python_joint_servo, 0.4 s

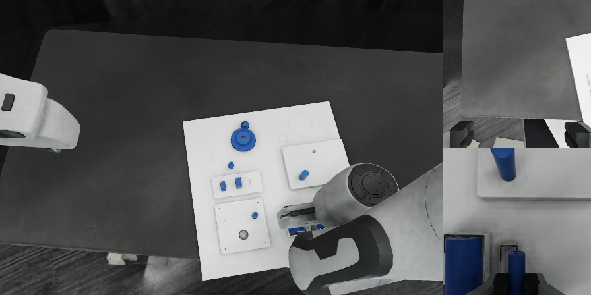R joints 16 11 1 -172 4 183 48, 279 -170 46, 0 0 -100, 19 -98 0, 14. L joints 6 -37 9 -156 7 121 57, 329 344 325, 1 1 -100, -3 -100 -1, 78. Camera 150 41 807, 35 1 -94, 3 -100 0
right.servo_j([0.282, 0.198, 0.014, -3.004, 0.065, 3.201, 0.830])
right.gripper.move(0.014)
left.servo_j([0.112, -0.645, 0.152, -2.731, 0.116, 2.105, 1.000])
left.gripper.move(0.078)

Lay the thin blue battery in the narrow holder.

right.servo_j([0.303, 0.218, 0.024, -2.999, 0.077, 3.216, 0.850])
right.gripper.move(0.000)
